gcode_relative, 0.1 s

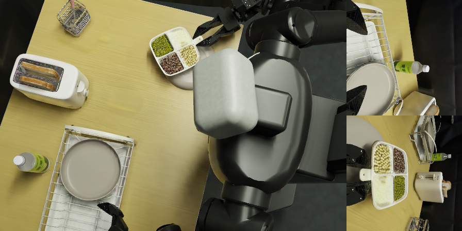R 205 -348 79, 70 61 -37, 65 -76 0, 22. L 377 340 232, 78 -21 -58, -25 -97 1, 92. Camera 157 181 1353, 5 -18 -98, -97 -25 0

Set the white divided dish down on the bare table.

T1 G91 G1 X5.3 Y-0.8 Z-0.5 A0.0 B0.1 C-0.1 S0.0
